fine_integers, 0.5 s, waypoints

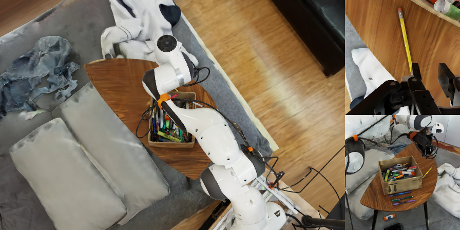R 677 -239 146, 4 -3 -100, 36 93 -2, 22. Camera 298 149 1503, 17 -19 -97, -74 -67 0
67701,-23923,14613,5719,30425,-380,2177

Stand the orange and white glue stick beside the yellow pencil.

59436,-15711,14794,11615,28125,-813,3653
